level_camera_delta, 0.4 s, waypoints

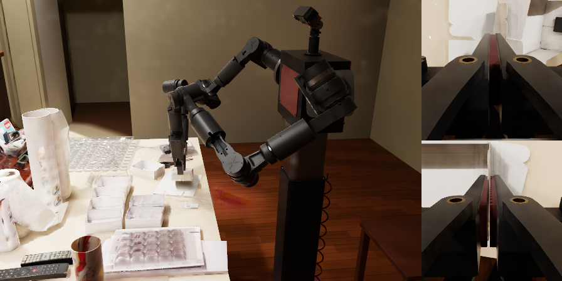R -121 706 1574, 0 94 -33, 1 33 94, 1. L -119 643 1411, 1 90 43, 1 -43 90, 0. Camera 745, 0 34 94, 100 0 0

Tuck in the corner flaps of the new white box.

R501499498500500500501 L500518498499500501500
